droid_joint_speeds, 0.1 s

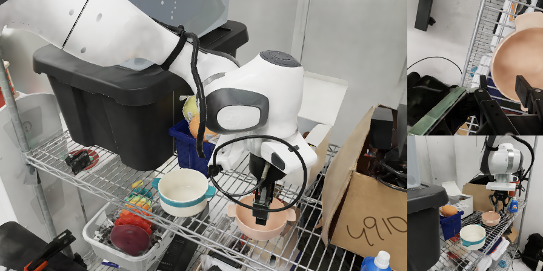R joints 33 56 -55 -103 57 126 21, 616 -167 103, 0 0 -100, 94 35 0, 39. Camera 84 -394 672, 68 48 -55, 58 -81 0

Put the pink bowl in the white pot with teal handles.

[0.02, 0.01, -0.02, -0.01, 0.02, -0.01, 0.00, 0.54]
